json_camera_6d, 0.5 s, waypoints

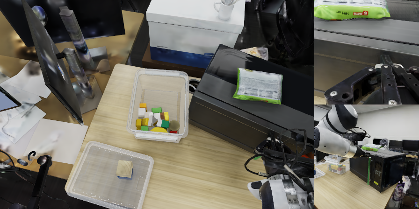R 382 107 683, 22 -64 74, 97 20 -12, 0. Camera 889, 0 -48 -88
{"arm": {"position": [0.382, 0.107, 0.683], "rotation": [0.066, -0.743, -0.666, 0.973, 0.196, -0.121], "gripper": 0.000}}

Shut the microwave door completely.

{"arm": {"position": [0.377, 0.109, 0.703], "rotation": [0.094, -0.760, -0.643, 0.974, 0.202, -0.097], "gripper": 0.000}}
